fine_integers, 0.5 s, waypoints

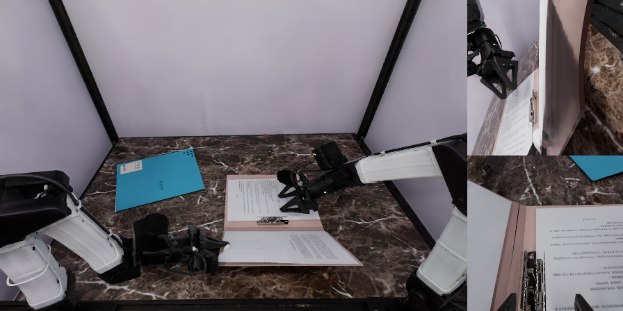R 284 -136 78, 4 80 -60, 100 -5 0, 49. L 134 39 92, 21 -95 -25, -67 4 -74, 8. Camera -185 2 657, 77 1 -64, 0 -100 -2
28374,-13588,7836,-17099,-16274,-8546,4944,13404,3908,9195,10150,-20309,17145,824

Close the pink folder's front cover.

32491,-25187,10231,-17470,-15568,-9016,5050,18789,3742,13204,12850,-17106,13367,0
